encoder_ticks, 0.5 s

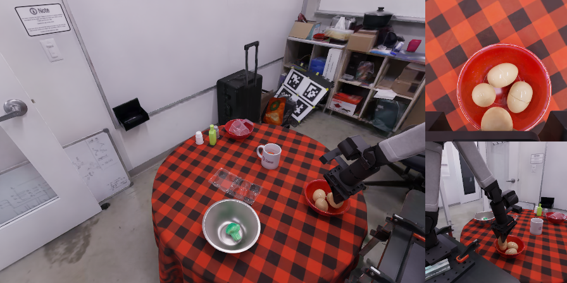R joints -27 105 44 -10 -5 -12, 266 -130 104, 32 -7 -95, -24 -97 -1, 39. Camera 227 494 761, 58 -51 -63, -69 -72 -5
1743,3245,2549,1931,1996,1912,39

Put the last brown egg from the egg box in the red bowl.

1740,3327,2530,2049,1988,1908,37
